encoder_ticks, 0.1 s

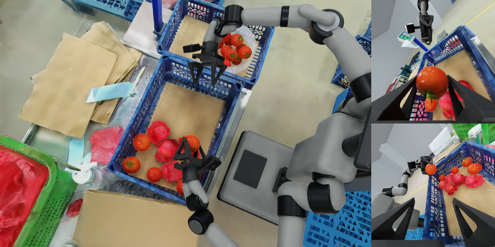R joints -83 41 -77 -66 84 29 -85, 469 -66 483, -23 94 -23, 76 2 -65, 84. L joints 44 99 63 -127 55 -27 -40, 423 152 462, 38 -90 -23, -70 -12 -70, 62. Camera 366 327 1448, 10 -23 -97, -92 -40 0
1100,2515,1176,1301,3004,2383,1076,84,2548,3175,2767,603,2674,1738,1592,62

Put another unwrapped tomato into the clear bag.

1165,2411,1219,1333,3051,2374,1068,85,2547,3168,2772,598,2677,1748,1591,60
